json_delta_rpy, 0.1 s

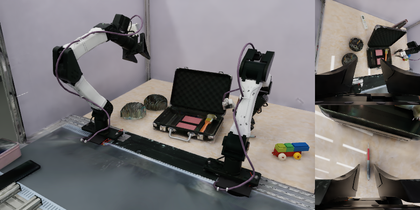R 296 -263 25, -20 47 -86, 95 31 -5, 47. L 260 240 318, 83 -22 -51, -2 -93 37, 75. Camera -836 -459 670, 79 44 -42, 49 -87 0

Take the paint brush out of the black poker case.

{"right": {"position": {"x": 0.8, "y": 3.0, "z": 7.5}, "rotation": {"roll": 0.9, "pitch": -0.8, "yaw": -3.7}}, "left": {"position": {"x": 7.7, "y": -5.8, "z": -4.0}, "rotation": {"roll": 2.8, "pitch": 0.8, "yaw": -2.9}}}
